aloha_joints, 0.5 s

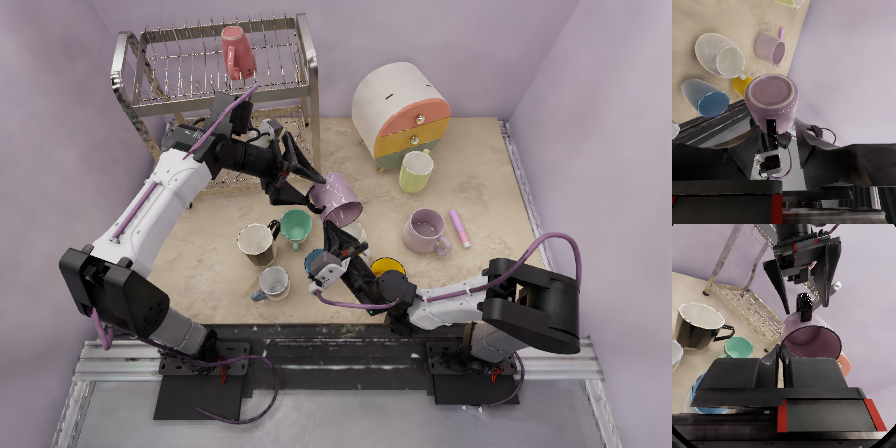R joints 71 89 26 79 30 -51, 230 24 230, 75 63 22, 34 -65 67, 4. L joints -19 90 90 -55 46 -54, 281 56 295, 13 -81 -57, 27 -53 81, 57. Camera -114 10 858, 49 -1 -87, 0 -100 1
[-0.333, 1.566, 1.574, -0.964, 0.806, -0.947, 0.64, 1.231, 1.559, 0.450, 1.371, 0.525, -0.897, 0.05]

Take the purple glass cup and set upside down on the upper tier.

[-0.339, 1.568, 1.550, -0.950, 0.777, -0.951, 0.00, 1.231, 1.561, 0.449, 1.372, 0.527, -0.894, 0.00]
